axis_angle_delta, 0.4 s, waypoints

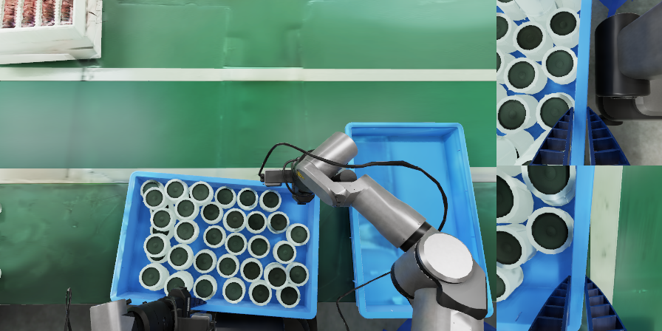R 446 -145 72, -1 9 -100, 100 -1 -1, 17. L 122 118 81, 1 -51 -86, -100 1 -2, 17. Camera 294 6 978, 23 -2 -97, -1 -100 2

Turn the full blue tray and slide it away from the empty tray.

right position: -0.2 0.1 0.1; rotation: -0.14 -0.85 -0.50 0.3; gripper: 0.0
left position: -0.1 0.0 0.2; rotation: -0.27 -0.96 -0.08 0.4; gripper: 0.0
